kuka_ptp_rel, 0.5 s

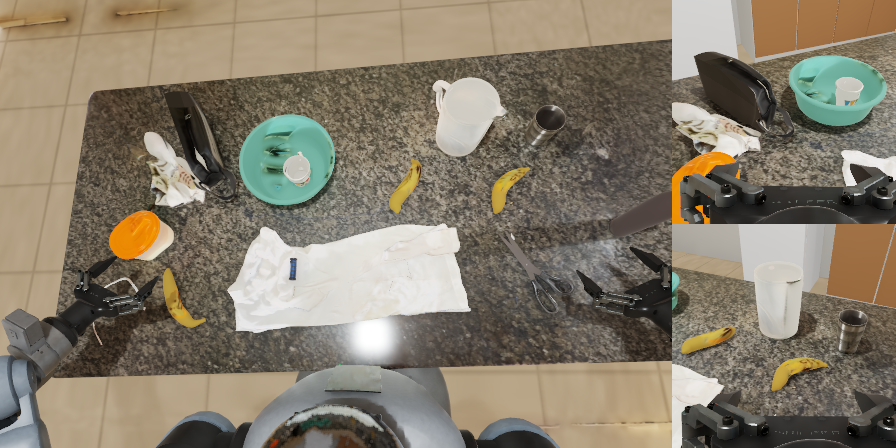R joints -127 51 108 123 50 -34 -51, 303 -443 241, 76 31 -57, 39 -92 1, 103. L joints 131 -50 -110 -121 -51 34 52, 301 450 229, 74 -32 -59, -40 -92 0, 103. Camera 156 -35 1020, 27 9 -96, 1 -100 -10

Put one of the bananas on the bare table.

L: PTP_REL {A1 1.83, A2 1.72, A3 -0.78, A4 -1.85, A5 7.48, A6 -5.61, A7 2.22}
